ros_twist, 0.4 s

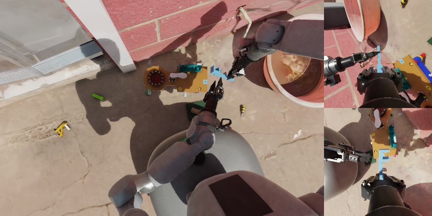R 400 -266 206, -23 28 -93, 85 -41 -33, 11. L 396 -196 251, 69 -59 -43, -8 52 -85, 36. Camera 312 99 1142, 5 -2 -100, -32 -95 0

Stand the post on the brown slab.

right_twist: {linear: {x: 0.006, y: 0.010, z: 0.008}, angular: {x: 0.02, y: 0.02, z: -0.01}}
right_gripper: {position: 0.000}
left_twist: {linear: {x: -0.004, y: -0.002, z: -0.006}, angular: {x: 0.00, y: 0.00, z: 0.00}}
left_gripper: {position: 0.037}
